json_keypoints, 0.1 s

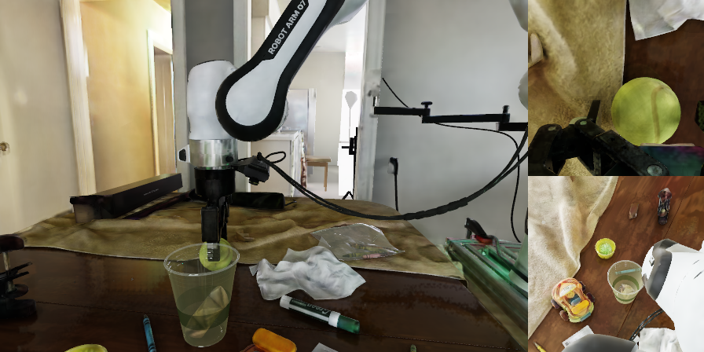R 590 7 40, -1 0 -100, -15 99 0, 88. Camera 404 543 283, 17 -97 -17, -98 -18 0
{"arm": {"points": [591.9, 6.9, 159.8, 598.7, -46.8, 39.8, 581.9, 60.1, 39.8]}}

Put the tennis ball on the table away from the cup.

{"arm": {"points": [594.8, 7.2, 150.2, 603.1, -47.3, 30.5, 585.6, 60.2, 29.9]}}
